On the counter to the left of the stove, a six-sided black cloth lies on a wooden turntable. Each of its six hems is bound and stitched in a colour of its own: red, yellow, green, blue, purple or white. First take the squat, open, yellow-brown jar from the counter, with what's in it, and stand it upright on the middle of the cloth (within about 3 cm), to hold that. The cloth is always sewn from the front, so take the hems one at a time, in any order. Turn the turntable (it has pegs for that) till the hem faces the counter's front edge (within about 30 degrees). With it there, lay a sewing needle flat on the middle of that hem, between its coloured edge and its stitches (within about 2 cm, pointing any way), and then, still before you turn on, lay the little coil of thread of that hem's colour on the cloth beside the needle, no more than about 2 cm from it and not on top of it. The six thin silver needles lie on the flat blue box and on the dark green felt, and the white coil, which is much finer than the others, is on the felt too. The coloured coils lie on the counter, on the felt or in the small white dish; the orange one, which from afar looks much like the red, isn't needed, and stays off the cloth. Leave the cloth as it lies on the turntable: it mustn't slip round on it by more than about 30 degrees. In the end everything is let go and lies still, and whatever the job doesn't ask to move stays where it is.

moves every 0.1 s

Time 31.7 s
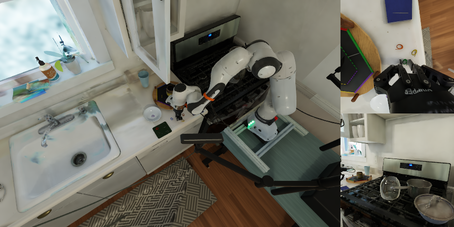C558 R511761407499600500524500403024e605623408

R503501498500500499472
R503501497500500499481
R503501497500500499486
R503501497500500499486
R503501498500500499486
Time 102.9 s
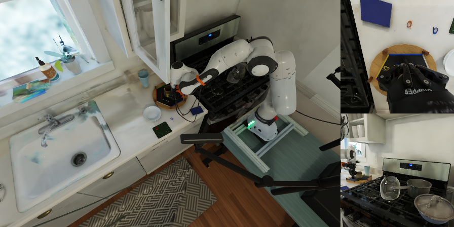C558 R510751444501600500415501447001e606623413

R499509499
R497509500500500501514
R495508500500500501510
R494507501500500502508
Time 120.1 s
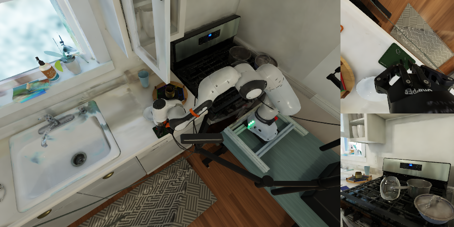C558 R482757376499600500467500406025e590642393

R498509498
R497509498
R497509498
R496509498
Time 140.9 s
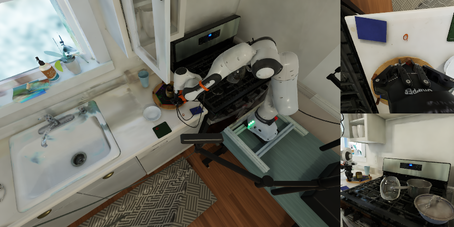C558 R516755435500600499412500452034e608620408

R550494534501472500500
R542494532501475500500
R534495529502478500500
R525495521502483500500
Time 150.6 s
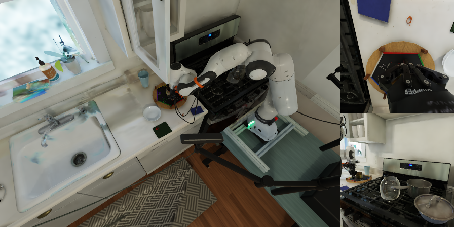C558 R506752444500600503418502443001e603625410

R512500492497505500500
R511498492497504500500
R511497492497504499500
R511496492497503499500
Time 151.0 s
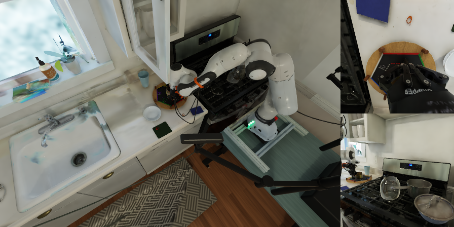C558 R507753444500600503417502444001e603625410

R511496492497503499500
R510496492497503499500
R509495493498502500500
R507494495
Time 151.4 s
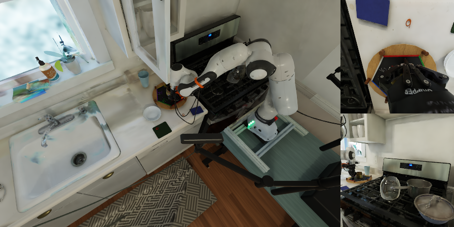C558 R508753443501600501416501446001e604625410

R505494497
R503496499
hold
hold
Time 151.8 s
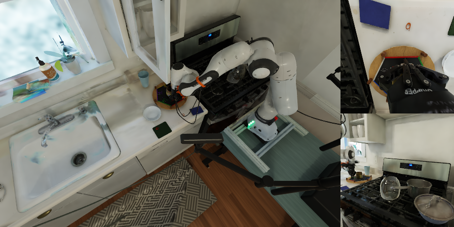C558 R510751442500600500415500447001e606623410

R499502502
R498502502
R498502501
R497502501
R497502501
R497502501
R497502501
R497502501
R498503504
R498505508
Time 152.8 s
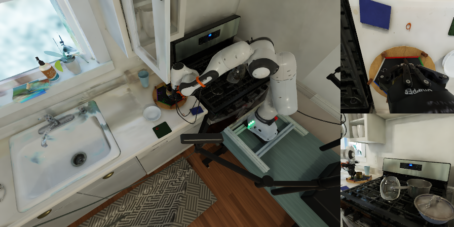C558 R510752442500600500415500447001e606623410

R499506510
R499506510
R498506508
R497505505
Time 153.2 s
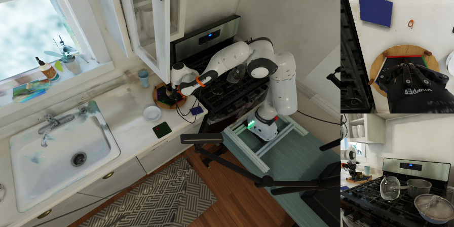C558 R511753444500600500415501448001e605624411

R496504503500498500514
R496503502500498500510
R496502501500498500508
R497501501
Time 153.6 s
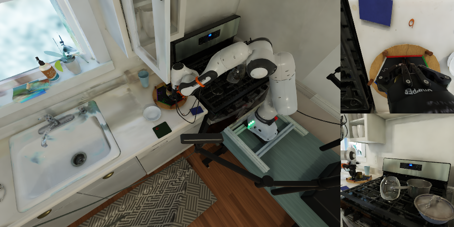C558 R510754444501600500415501447011e605624411

R495489498500501500500
R494478495500504500500
R484469476500514500509
R477463455499524499509
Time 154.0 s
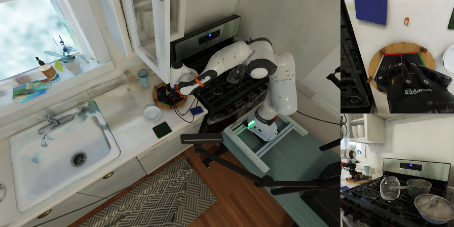C558 R506750443499600501412499452017e605624410

R469467435499534498515
R464474424499540498508
R462484423500545497513
R460494426500548497506
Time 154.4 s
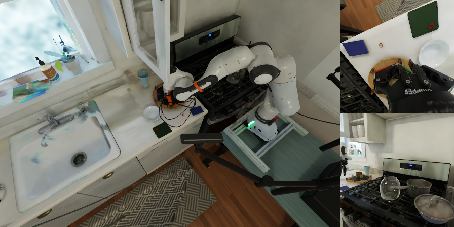C558 R495741420498600499401498488032e603625401

R458503430501550497505
R456507432501550497500
R457515438501546497500
R459520442501542497500
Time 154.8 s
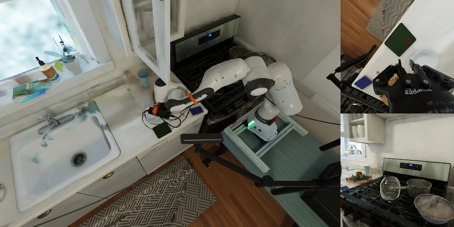C558 R483743398499600498406499534035e596634392

R466526455501534497500
R472530466502528497500
R480529479502521498500
R485526487502516498500
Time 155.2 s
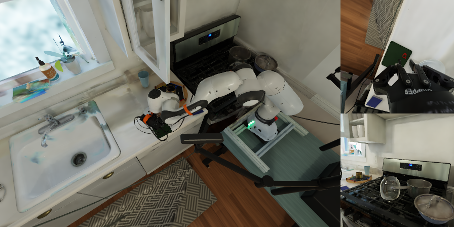C558 R476751388499600498417500556035e590645387

R491520493501511498500
R495515497501508498500
R498510498501506498500
R499507499501504499500
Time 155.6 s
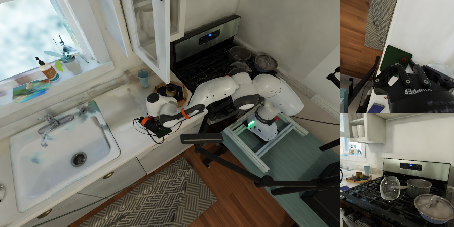C558 R473758386499600499422500562035e587651386

R500504498501504499500
R501503498501503499500
R500503499501503499500
R500503499
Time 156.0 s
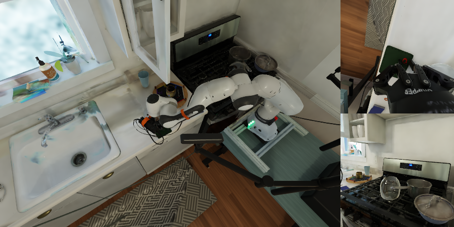C558 R473759386500600499422501563035e587652386

R500503499
R500503499
R500503499
R499503499
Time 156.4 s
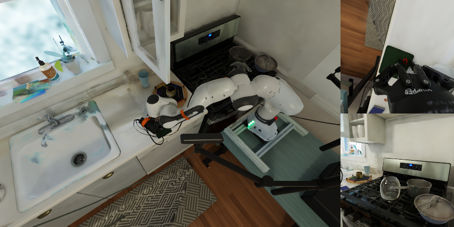C558 R474760386500600499422501563035e586653386

R499503499
R499503499
R499503499
R499503499
R499502499
R499503499
R500503499
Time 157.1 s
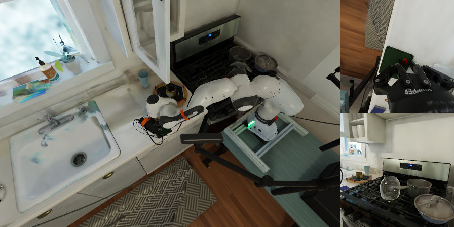C558 R473760386500600499424501564035e586653385

R500502499
R500502499
R500502499
R500502499
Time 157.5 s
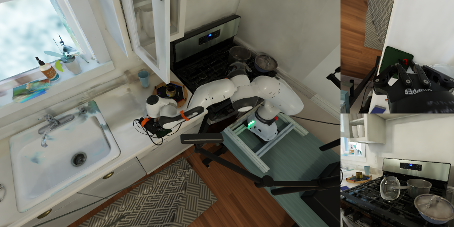C558 R473760386500600500424500565035e586653385

R500502499
R500502499
R500502499500500500466
R500502499500500500466
R501503498500500500468
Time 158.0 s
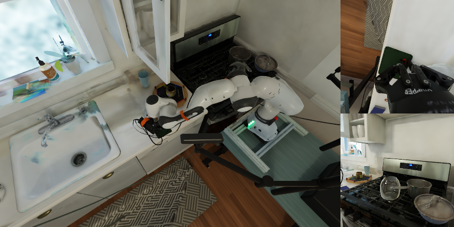C558 R473760386500600500424500565019e586654385

R503503498499500499478
R503503499500500499486
R503503499500500499486
R503503499500500499486
R503503499
R503503499
R503503499
R503503499
R504491501500497499490
R505478502500494499490
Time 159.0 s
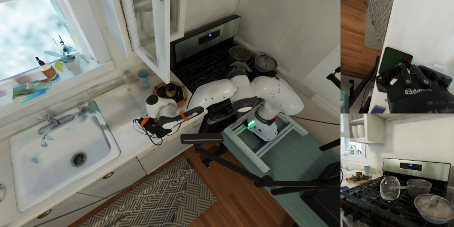C558 R473760386500600500424500565014e586653385

R511463514500486499490
R518448526500478499490
R530442545500469499490
R542442561500463498490
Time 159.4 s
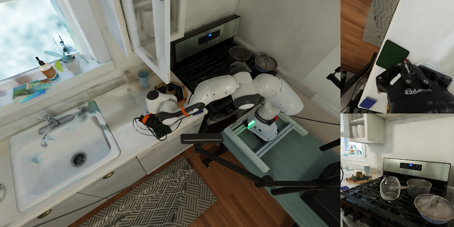C558 R473752393499600501412499548014e588648387

R555454574499455498490
R563466579499450498490
R566478579499446499490
R567484577499445500490
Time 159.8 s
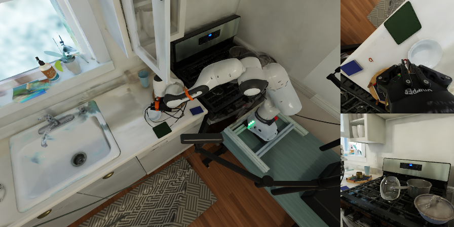C558 R484746414501600500401501511014e594636396

R564490571499448500490
R561493566500451501490
R551497552500460501490
R542500540500468502490
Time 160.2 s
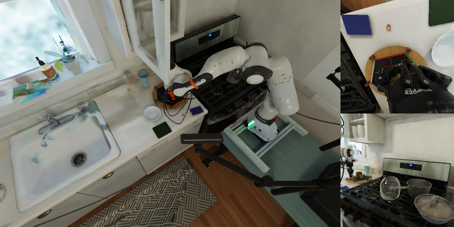C558 R500749439502600499407502463014e600628407

R530502522501477502490
R521503511501483502490
R514501502501488502490
R510499499501491501490
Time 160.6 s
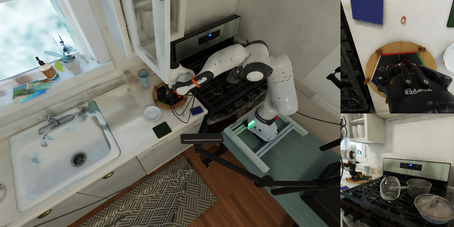C558 R505753444502600499413501452014e601627410

R507495499502493501490
R505492501502495502490
R504491502502495502490
R505490502502495502490
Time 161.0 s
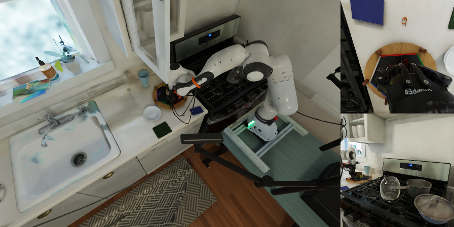C558 R505754443502600499413501450014e601627410

R505490502502495501490
R505490502501495501490
R506490501501496501490
R506491501
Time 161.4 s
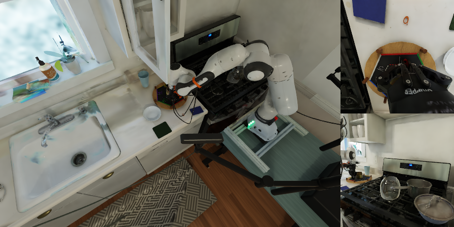C558 R505754444501600500415501447014e602627410

R505492500
R503495499
R501498499
hold
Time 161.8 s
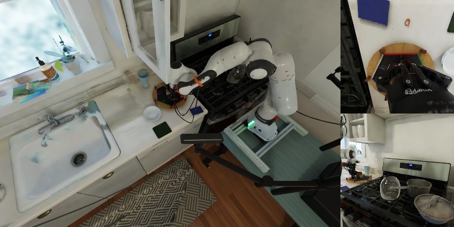C558 R507751444500600500416500446014e604625410

R499503500
R499503501
R498502501
R498502501
R498502501
R498502501
R498502501
R498502501
R496504501
R494506500
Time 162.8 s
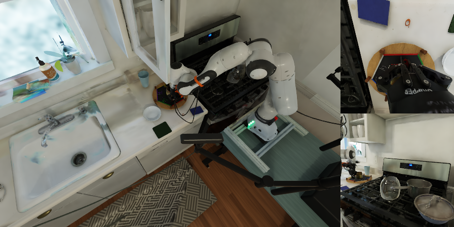C558 R507752443501600500416501446014e604625410

R494506500
R494506500
R494505500500501500514
R495504499500501500510
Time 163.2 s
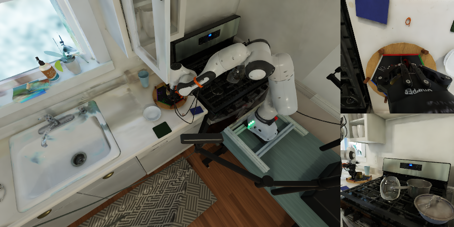C558 R507753444501600500416501446018e603626410

R495502499500501500510
R496501499
R496490499
R497481499
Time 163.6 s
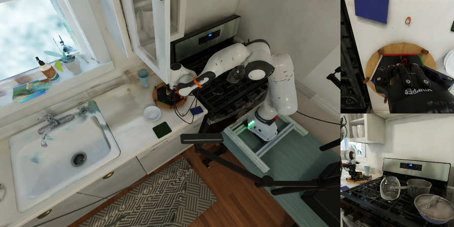C558 R506753444500600501416501446024e603626410

R502468498500501500533
R509457496499501499533
R516455495499501498540
R520456494499501498540
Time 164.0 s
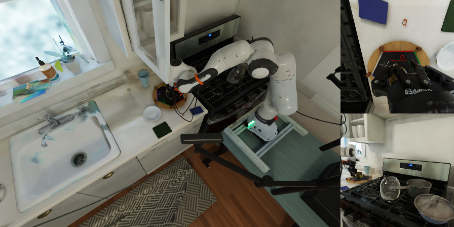C558 R505745444498600500416499446048e606623410

R521465495500501498540
R522473495500501497536
R519483495500501497527
R516490495500501497518
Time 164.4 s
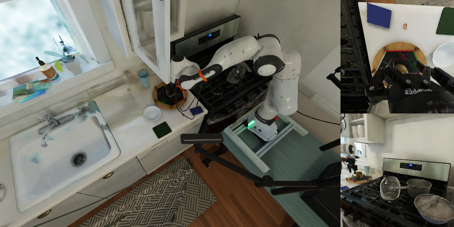C558 R507738444498600500416499445083e610619409

R513493495500502497509
R512495496500502497500
R511494496500502497500
R511494496500502497500
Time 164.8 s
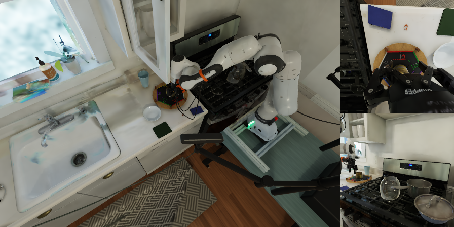C558 R509738443499600500416499446088e611618409

R509494496
R506495497
R504497499
hold
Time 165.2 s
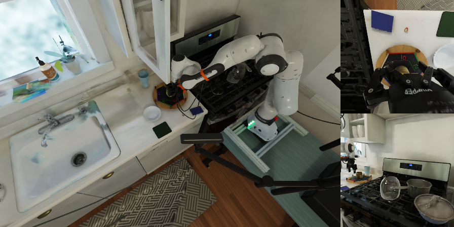C558 R511736442501600500415501447088e612617408

hold
R499502501
R498501500
R498501500
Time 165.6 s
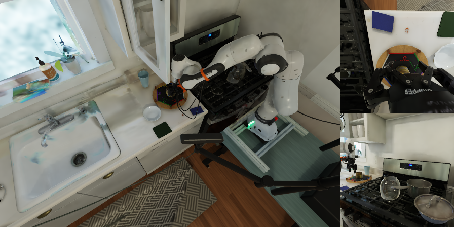C558 R511736442501600500415501447088e612617408

R498501500
R498501500
R498501500
R498501500
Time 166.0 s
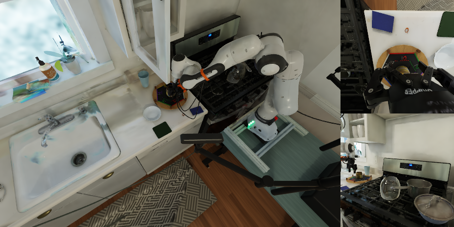C558 R511736442501600500415501447088e612617408

R498501500
R498501500
R498501500
R498501500
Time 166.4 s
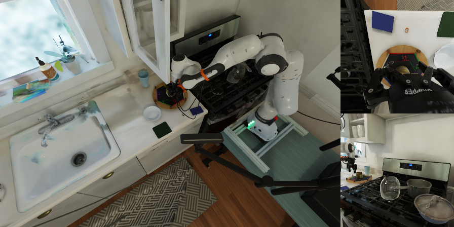C558 R511736442501600500415501447088e612617408

R498501500
R498501500
R498501500
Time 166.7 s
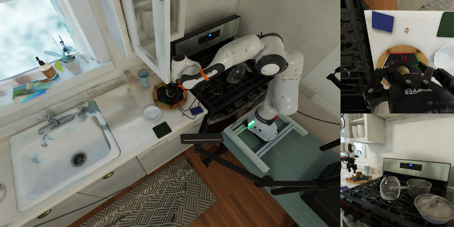C558 R511736442501600500415501447088e612617408

R498501501
R498501501
R498501501
R498500501
done
